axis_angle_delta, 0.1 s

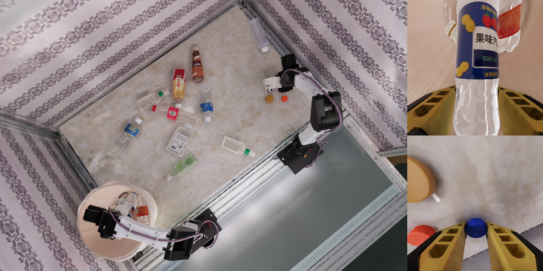R 296 -438 17, 17 -8 -98, 89 -41 19, 29. L 205 530 170, -14 30 -94, -77 -63 -8, 53. Camera 148 148 1368, 12 -9 -99, -61 -80 0

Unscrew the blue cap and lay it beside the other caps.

right position: 0.0 0.0 0.0; gripper: 0.0
left position: 0.0 0.0 0.0; gripper: 1.9
